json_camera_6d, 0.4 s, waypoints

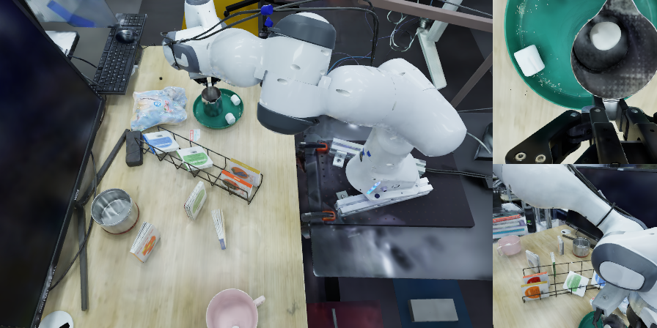R -130 -277 1195, 0 49 87, -99 14 -8, 16. Camera 972, 0 -50 -87
{"arm": {"position": [-0.130, -0.277, 1.195], "rotation": [0.159, 0.860, -0.485, -0.987, 0.139, -0.077], "gripper": 0.016}}

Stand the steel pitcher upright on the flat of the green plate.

{"arm": {"position": [-0.129, -0.278, 1.195], "rotation": [0.157, 0.858, -0.489, -0.988, 0.134, -0.083], "gripper": 0.046}}
